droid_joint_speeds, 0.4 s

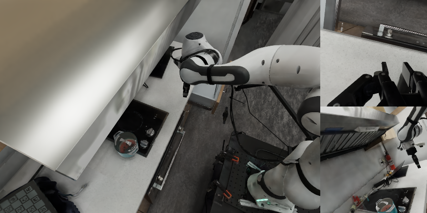R joints -13 10 -11 -111 2 119 -40, 536 -233 338, -3 2 -100, -25 97 3, 29. Camera 410 357 1065, 24 -51 -83, -90 -43 0

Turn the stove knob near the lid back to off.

[0.08, -0.02, 0.10, -0.04, -0.02, 0.03, -0.25, 0.67]
